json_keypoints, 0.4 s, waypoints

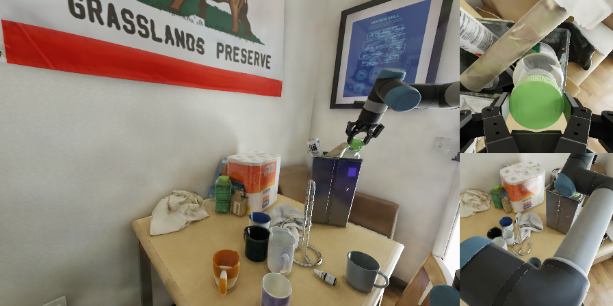R 509 -396 440, 33 -29 -90, -70 -71 -3, 56. Camera 196 585 540, 76 -61 -20, -62 -78 4
{"arm": {"points": [469.4, -361.3, 547.6, 535.3, -368.9, 440.7, 482.4, -422.8, 438.6]}}

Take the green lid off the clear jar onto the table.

{"arm": {"points": [386.8, -278.6, 529.4, 454.8, -308.0, 431.2, 417.1, -346.6, 431.4]}}
